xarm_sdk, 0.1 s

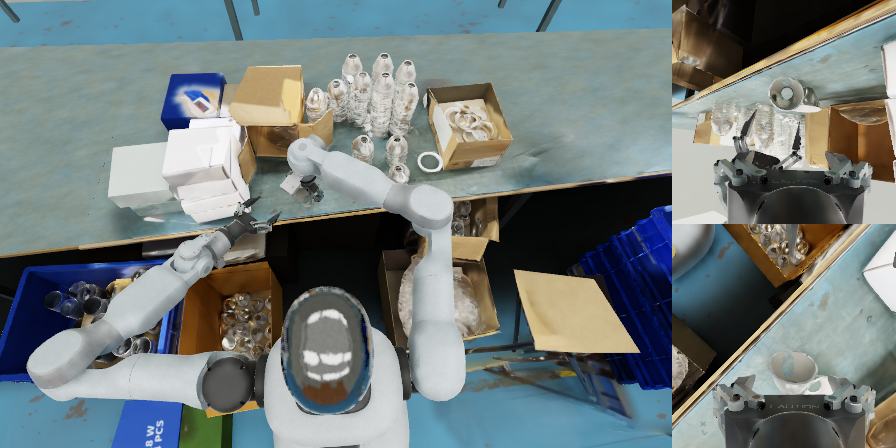R 602 82 83, 22 10 -97, 62 75 22, 93. L 522 185 151, 72 -64 -27, 66 75 -5, 93. Camera -48 -19 1166, 44 0 -90, -4 -100 -2
right.set_servo_cartesian([601.5, 82.4, 82.9, 167.2, 5.7, 139.4])
right.set_gripper_position(783)
left.set_servo_cartesian([521.8, 184.8, 151.3, -169.8, 74.0, 148.7])
left.set_gripper_position(782)

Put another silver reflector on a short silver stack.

right.set_servo_cartesian([603.4, 87.5, 81.4, 168.2, 5.0, 135.9])
right.set_gripper_position(791)
left.set_servo_cartesian([521.8, 184.7, 151.3, -169.7, 74.1, 148.8])
left.set_gripper_position(787)
